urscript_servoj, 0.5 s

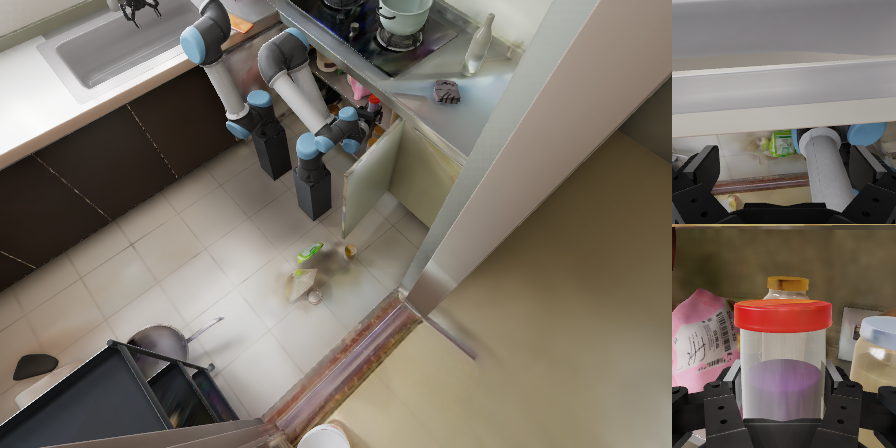R joints -84 -122 149 -45 -19 -166, 373 -232 176, 91 40 -10, 41 -91 5, 49. L joints -255 -76 39 -26 -86 17, -247 527 496, 5 -46 -89, 100 -4 8, 85. Camera -623 -1073 1486, 30 33 -89, 75 -66 0
servoj([-1.4699, -2.1289, 2.5949, -0.7779, -0.3338, -2.8965]) # right
rq_move(109) # right
servoj([-4.4482, -1.3298, 0.6835, -0.4511, -1.5017, 0.3021]) # left
rq_move(0) # left

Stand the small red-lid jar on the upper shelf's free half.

servoj([-1.0994, -1.8150, 2.7462, -1.0398, 0.1907, -3.0316]) # right
rq_move(230) # right
